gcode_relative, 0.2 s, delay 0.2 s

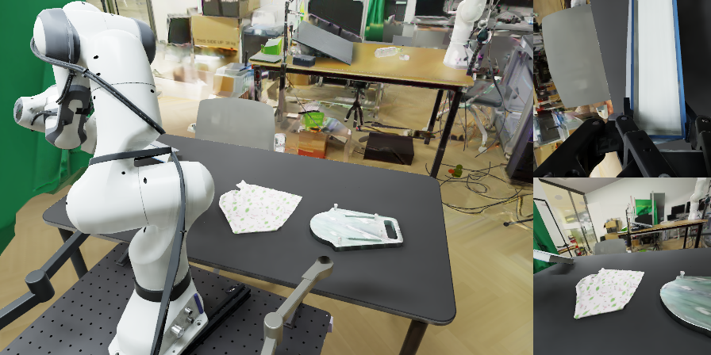R 454 511 189, 79 -19 -58, -56 18 -81, 44. Camera -403 -414 778, 77 32 -55, 39 -92 0

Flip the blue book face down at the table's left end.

G91 G1 X-11.9 Y2.9 Z-24.5 A-1.3 B-5.1 C0.3 S3.3
